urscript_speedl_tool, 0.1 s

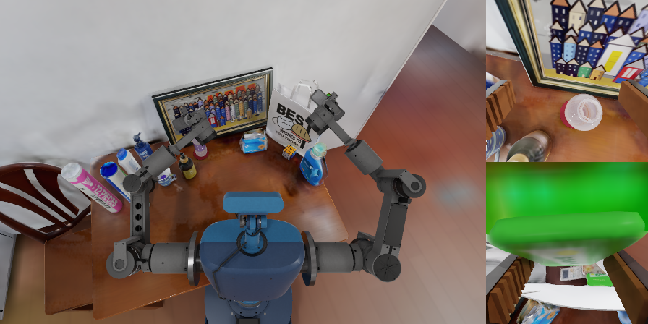R 346 828 759, 20 70 69, 74 35 -58, 45. L -261 918 742, -31 75 58, 88 -1 48, 68. Camera 1219, 0 87 50, 100 0 0

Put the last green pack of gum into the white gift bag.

speedl(in_tool([-0.009, -0.012, 0.002, 0.00, 0.00, 0.00]), a=5) # right
rq_move(255) # right
speedl(in_tool([0.000, 0.000, 0.000, 0.00, 0.00, 0.00]), a=5) # left
rq_move(0) # left
